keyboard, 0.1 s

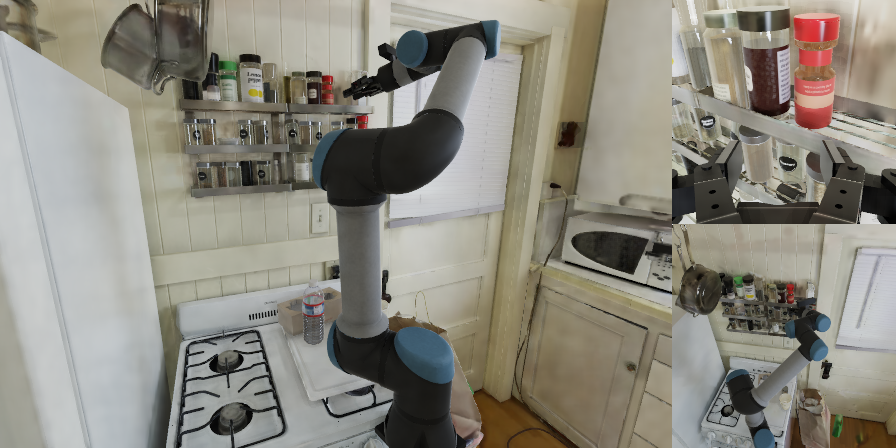R 53 -166 1086, -81 27 52, 54 0 84, 52. Camera 639, 0 23 97, 100 1 0

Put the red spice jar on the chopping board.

> a2 r14 w9 e1
